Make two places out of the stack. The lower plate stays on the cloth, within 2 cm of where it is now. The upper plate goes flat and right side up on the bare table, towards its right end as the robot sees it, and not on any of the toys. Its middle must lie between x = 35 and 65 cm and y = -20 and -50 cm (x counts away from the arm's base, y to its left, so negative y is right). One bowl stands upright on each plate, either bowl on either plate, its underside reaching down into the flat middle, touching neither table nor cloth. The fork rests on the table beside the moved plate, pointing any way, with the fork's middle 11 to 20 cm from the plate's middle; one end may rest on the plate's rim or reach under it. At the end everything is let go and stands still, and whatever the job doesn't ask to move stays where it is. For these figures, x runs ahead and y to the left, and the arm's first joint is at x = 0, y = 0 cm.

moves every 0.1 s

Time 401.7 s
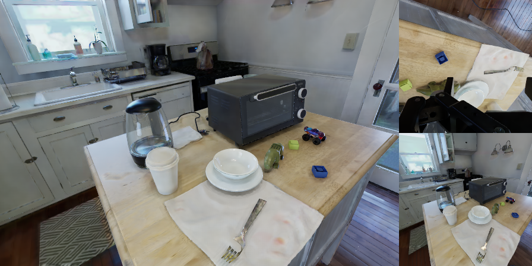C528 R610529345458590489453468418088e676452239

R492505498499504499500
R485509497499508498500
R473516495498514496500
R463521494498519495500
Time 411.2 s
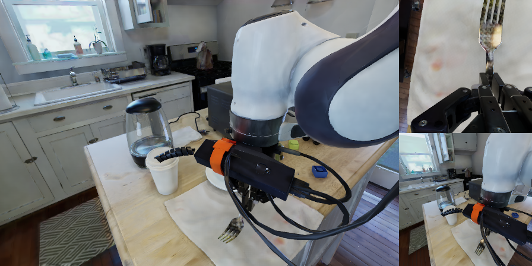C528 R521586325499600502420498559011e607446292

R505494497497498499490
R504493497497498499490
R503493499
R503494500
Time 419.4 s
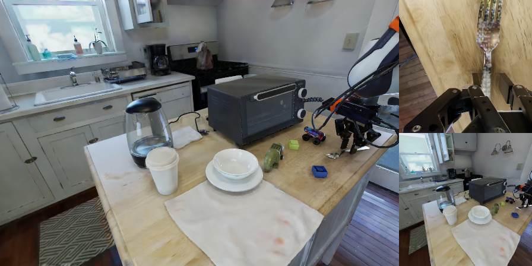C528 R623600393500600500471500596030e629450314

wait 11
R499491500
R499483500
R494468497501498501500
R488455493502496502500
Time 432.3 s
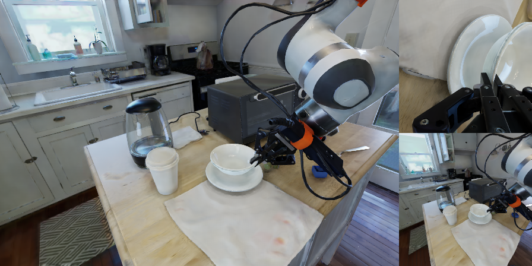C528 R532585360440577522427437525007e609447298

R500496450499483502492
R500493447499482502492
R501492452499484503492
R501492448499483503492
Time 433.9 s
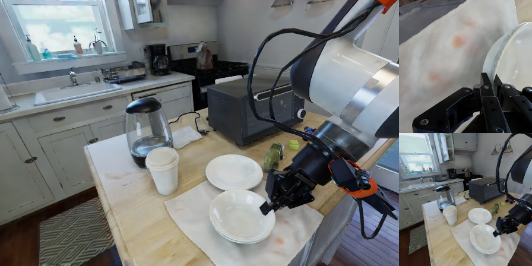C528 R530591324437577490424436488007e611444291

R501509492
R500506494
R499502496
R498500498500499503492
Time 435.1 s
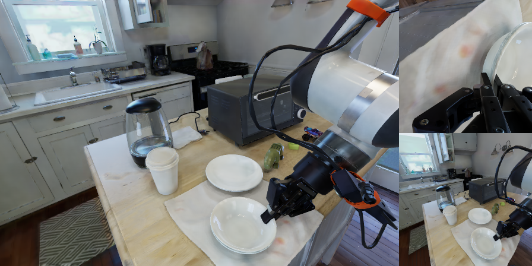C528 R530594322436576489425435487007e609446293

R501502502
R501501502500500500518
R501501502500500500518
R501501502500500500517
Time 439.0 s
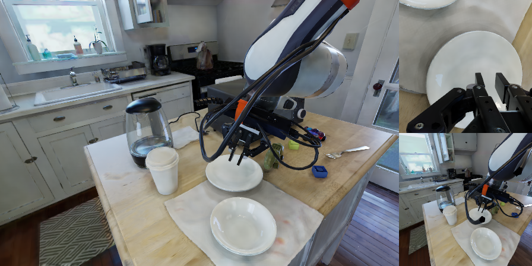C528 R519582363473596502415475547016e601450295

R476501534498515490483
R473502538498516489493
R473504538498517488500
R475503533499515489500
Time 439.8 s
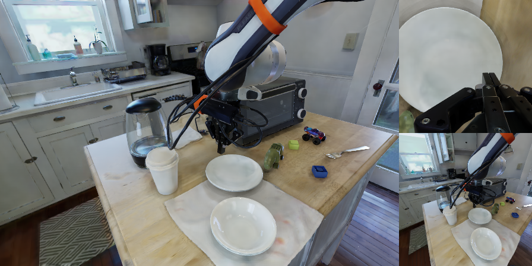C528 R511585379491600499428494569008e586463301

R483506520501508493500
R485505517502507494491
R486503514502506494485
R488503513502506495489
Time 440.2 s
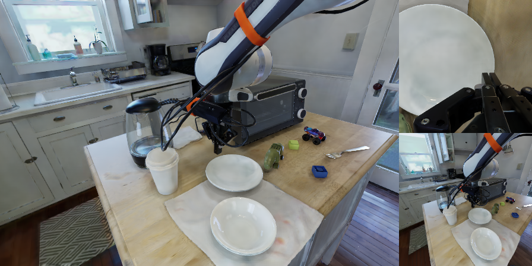C528 R509588382495600498431498573004e582469303

R488502513502506495500
R489502513502506495500
R489501511502505495500
R490500509502504496500
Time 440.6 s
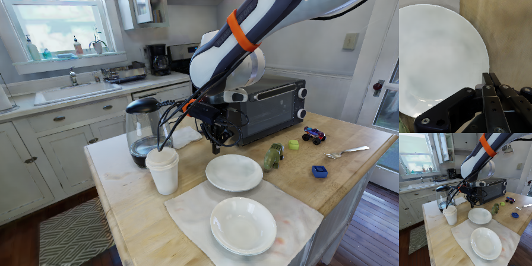C528 R507589384498600497434501575004e580472304

R492499507503503497496
R493498506503503497514
R494497505503502497500
R494496505503502498500
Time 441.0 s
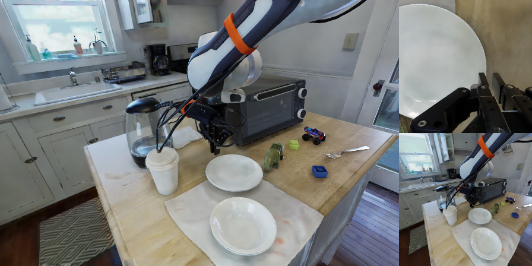C528 R507589385499600498435501576015e579474305

R494496504502502498491
R496498501501501499486
R498500500501501499490
hold
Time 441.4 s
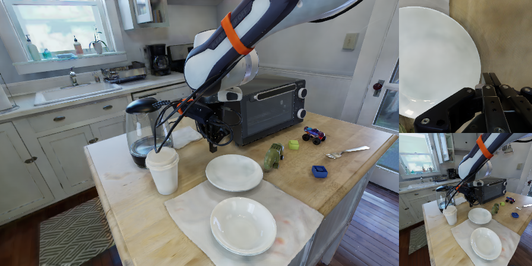C528 R505589386500600500436500577004e579475305

hold
hold
hold
hold
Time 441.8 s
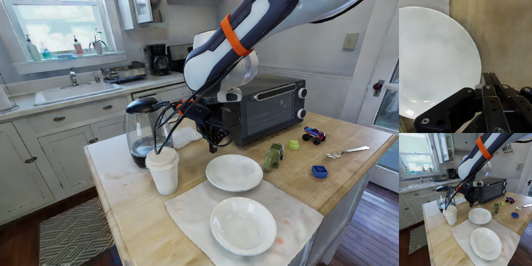C528 R505589386501600500436501577004e579475305

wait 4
R500504499
R501508499
R502513498
R502518498
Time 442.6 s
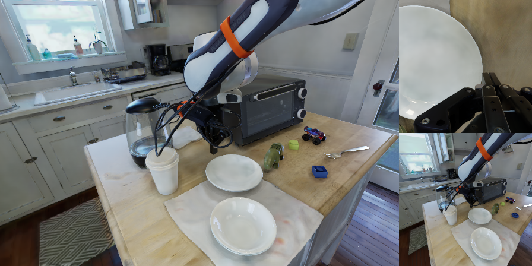C528 R506590386502600500436501577004e578476305

R501518499
R500517499
R499513498
R498510498
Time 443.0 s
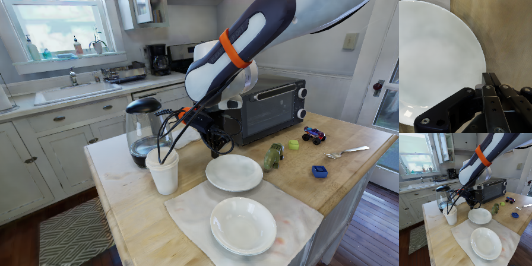C528 R507595386503600500436501577004e577477305

R497507498
R497504498
R497504497
R497504497
R498504496
R499504495
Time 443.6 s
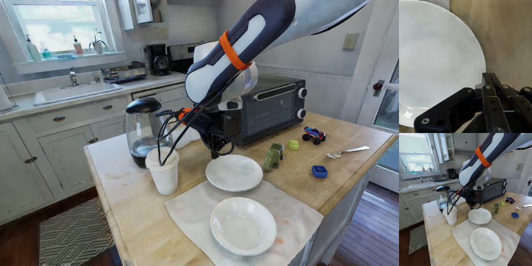C528 R507595386502600501436501577004e577478305

R502505492
R504504489
R504504489
R506502487498500502496
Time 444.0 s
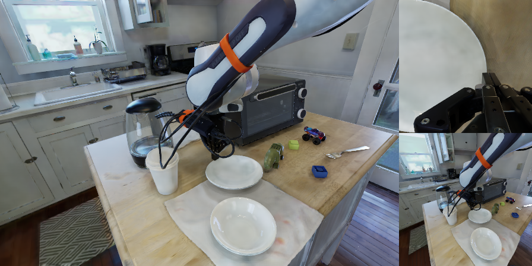C528 R507596386502600502436500577004e577477305

R507501485498500502514
R507500485498500502500
R507499486498500502500
R507499486498500502490
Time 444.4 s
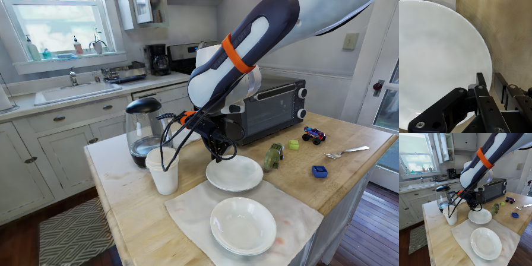C528 R508597384502600502436500577016e577476304

R506499488498500502486
R504499490498500502490
R504500490498500502492
R504500490498500502492
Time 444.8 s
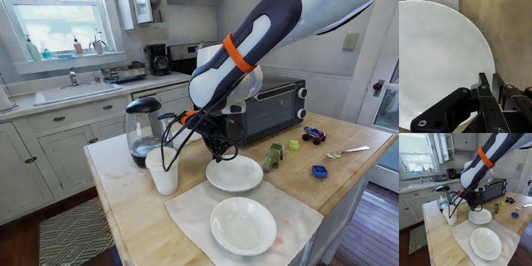C528 R508596384502600502436500577012e578475304

R504500490498500502492
R504500490498500502490
R504500490
R503500492
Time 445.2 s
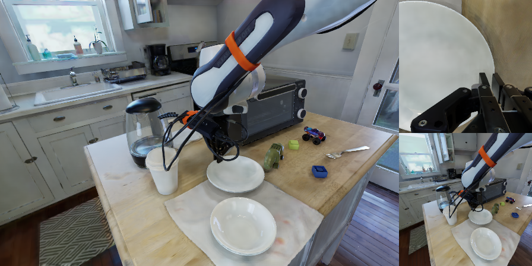C528 R509596383501600501437499578011e578474303

R502500494
R500500497
hold
R499501499499499500495
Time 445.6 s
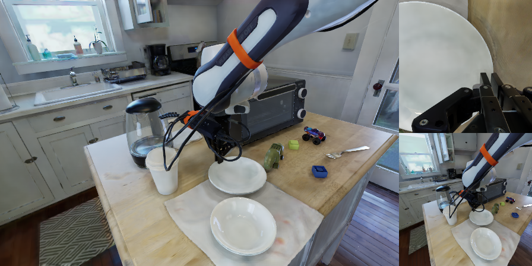C528 R510596382500600500437500577009e579473303

R499501500499499500495
hold
R500496500
R500491500
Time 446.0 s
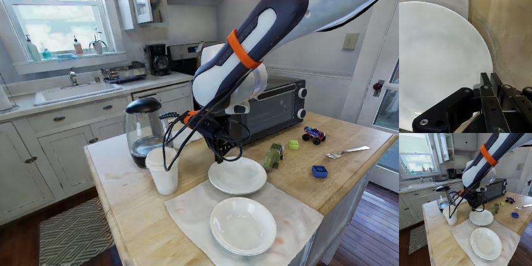C528 R510596381500600500436500577008e579473303

R505484496500499501492
R509477493501497502492
R520475485504494505493
R529475479508490509493
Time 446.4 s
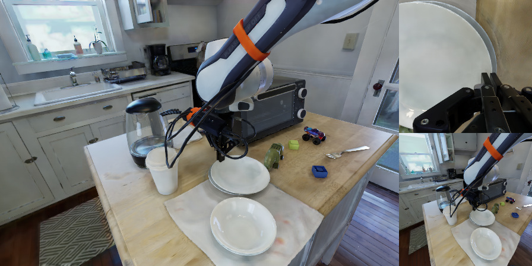C528 R511593379497600502433497574006e582468301

R527480480507492508494
R534483475507490508524
R537484473508489510524
R533486478508490509523
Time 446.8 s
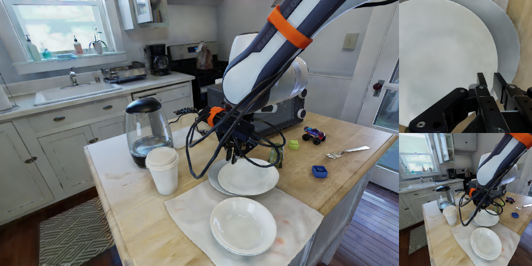C528 R520590372488599508426486566022e590458296

R535486476509490510513
R535485475509489512500
R530485480508490511500
R532486483508490510500
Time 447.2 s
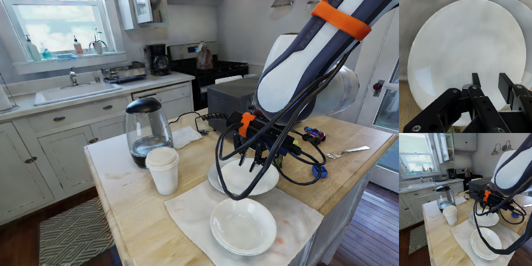C528 R529590363477597512422474557030e599450293

R530485487509490510500
R526486489508491509500
R521488494507493507500
R516490498506494506500
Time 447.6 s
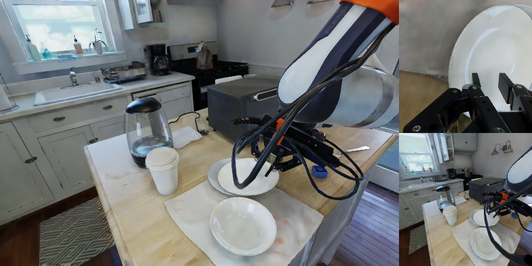C528 R538589357468594515419465548030e607446294

R511493501506495506500
R508495503505496505500
R505496506505497504500
R503497507504497504500
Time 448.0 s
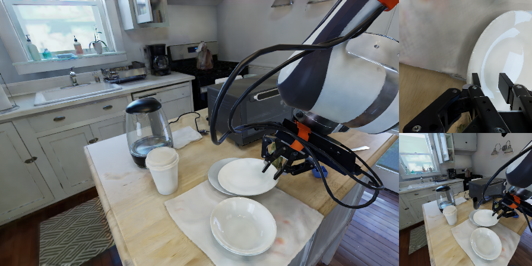C528 R542589354464592517418460542030e611446295

R499496509503499503500
R495499512502500503500
R491502515502500503500
R489503516502501503500
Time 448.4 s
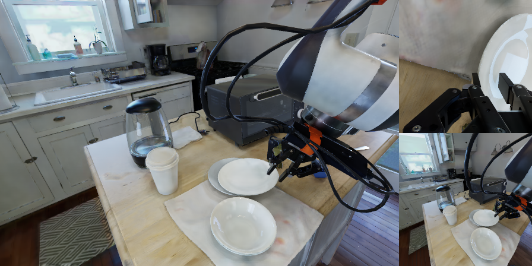C528 R544589352463591518418459539030e613445297

R488503517502501503500
R488503519501502502500
R488502519
R489501518
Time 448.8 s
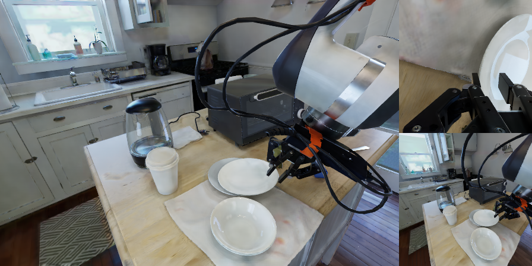C528 R544590352462591518418458539030e612446298

R489500517
R489499517
R491500516
R493501511
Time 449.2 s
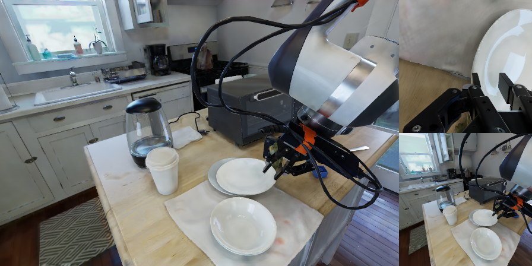C528 R542589355461590519419457539030e612447300

R496501506
R498501501
R500500498
R501499497
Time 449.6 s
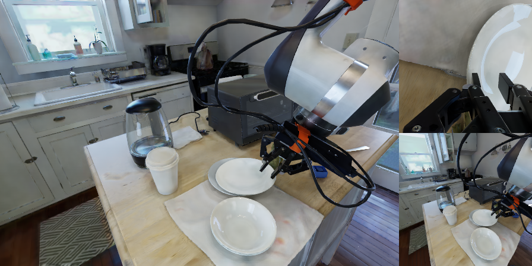C528 R541590357461590519419457540030e611448302

R502499497
R502499497
R502499498
R502499498
R502499498
R502499498
R502499498
R502499498
R502499498
R502498498
R502498498
R501499498
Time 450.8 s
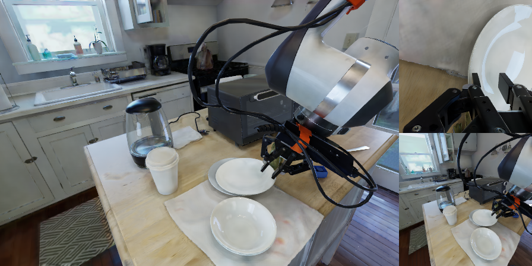C528 R541590356461590519419457540030e611448301

hold
hold
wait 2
R499498501
R499495501
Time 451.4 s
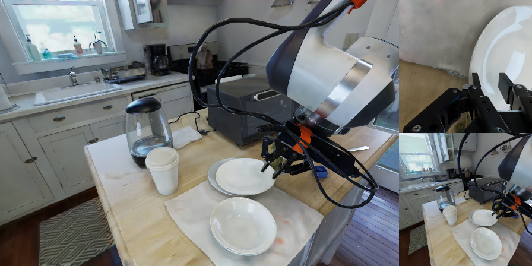C528 R542590356461590519419457540030e612447301

R502492499501499503500
R505490497502498505500
R508491497504497507500
R507492500505496509500
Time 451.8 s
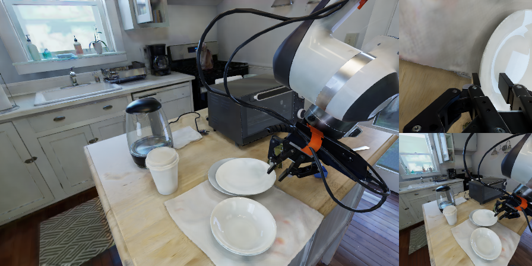C528 R545589353459589520421455541030e613446298

R503493505506496509500
R501495506506496508500
R500496504505496506500
R501498501504496506500
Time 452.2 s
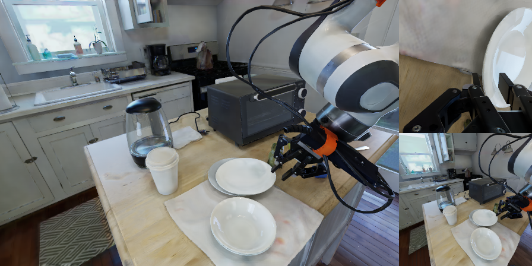C528 R547588353453586522424448539030e614445296

R502499500504496506500
R503499500504496505500
R502498502504497504500
R500496504504498503500
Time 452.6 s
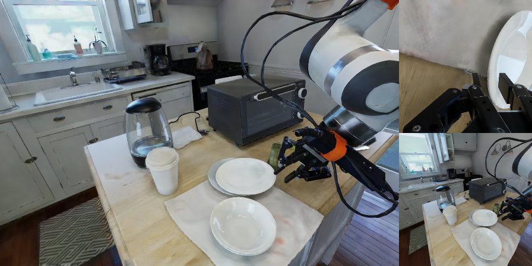C528 R548589352450584522425445537030e615444295

R498495504503498502500
R497495504503498501500
R497496504503498501500
R497497504502498501500
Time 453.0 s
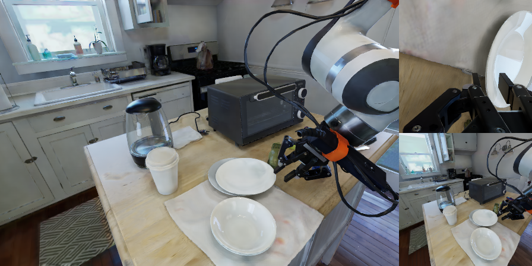C528 R548588352449583523425444535030e615444295

R499499504
R500500503
hold
hold
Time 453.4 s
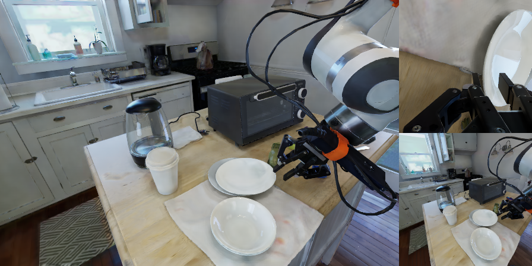C528 R548588353448582524425443534030e615444295

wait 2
R497505502
R494510503
R491515505
R488521507
R488521506
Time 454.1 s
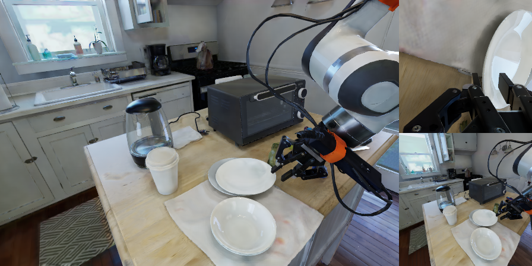C528 R546590354447581524425442533030e614445296

R489520506
R492515504
R494511503
R495508503
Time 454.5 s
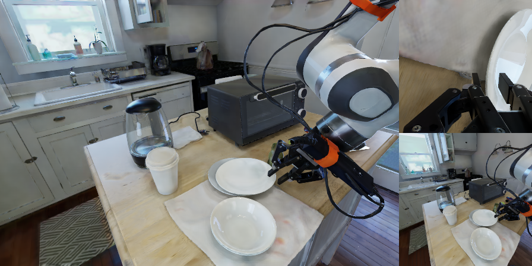C528 R545593354447582523425442533030e612447299

R496506502
R496505502
R496506501
R497506501499501499470
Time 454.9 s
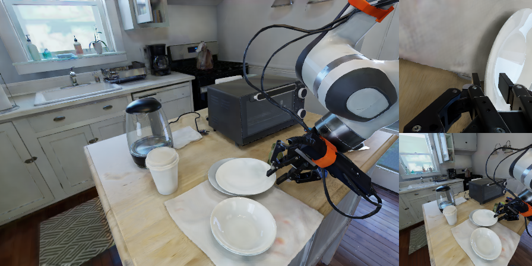C528 R544593355447582523425442533028e611447300

R499505501500501499470
R500503501500501499474
R501501501500500499484
R502500500500500499491
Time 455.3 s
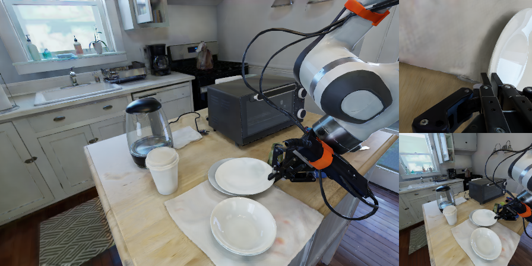C528 R543594355447582524426442534008e610448300

R502500500500500499491
R502500499500500499491
R502500499
R502500499
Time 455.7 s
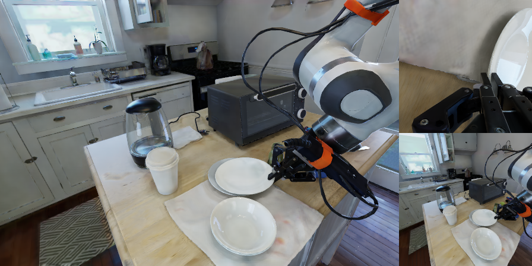C528 R543594355448582524425443534008e610448300

R502500499
R502501499
R503497499500500502492
R503493499501500503492
R504486498503500507492
R505478498505500511492
R505466497507500517492
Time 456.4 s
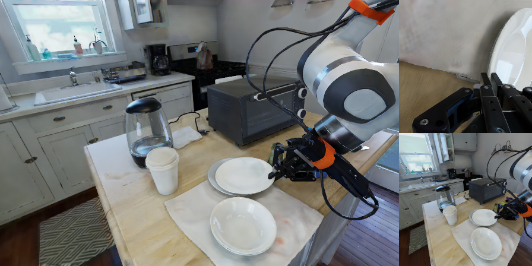C528 R544593355444579525428439533007e612447299

R506456496509500520492
R506448496511500522493
R506444495512500524495
R506448495511500522500
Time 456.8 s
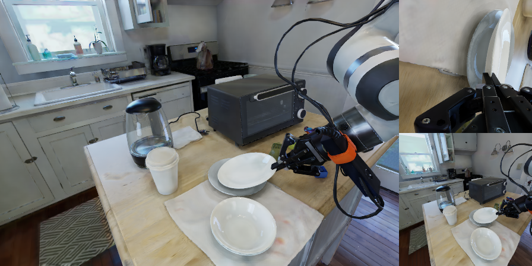C528 R544583355432566530440425527003e618443293

R505453496509500520500
R503463497507501514500
R501472498505500510497
R499478499504500507497
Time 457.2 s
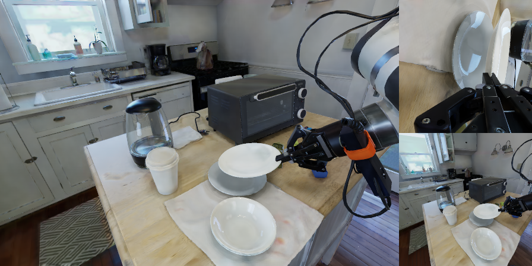C528 R546577354426558533447419524003e623440288

R498482500504500506497
R498484500503500506497
R498485500503500506497
R500487500503500505497
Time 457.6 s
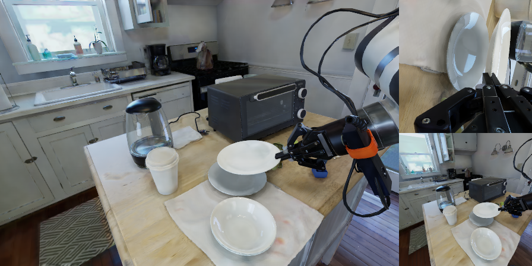C528 R545575354424555534449417523003e624439287

R501490500502500503497
R500494500
R499497499
R498500499
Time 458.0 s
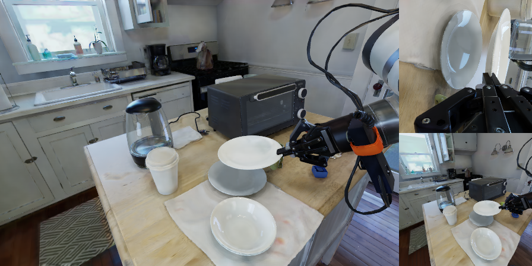C528 R546572355423553535451415521003e626439285

R498502499
R498503499
R499503500
R499503501
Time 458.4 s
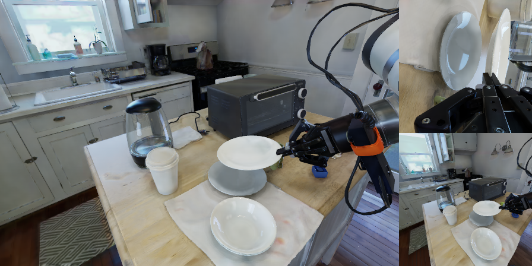C528 R545572354423553535451415521003e626439284

R500503501
R500503501
R499503501
R499502500
R499502501
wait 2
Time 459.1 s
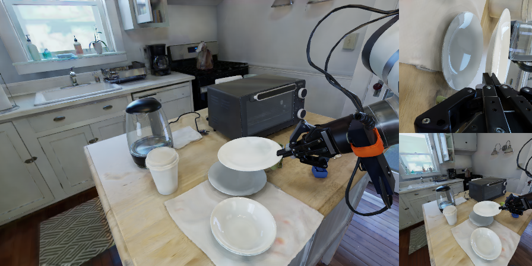C528 R546573354423553535451415522003e625439285

R498500501
R498499501
R499500501
hold
hold
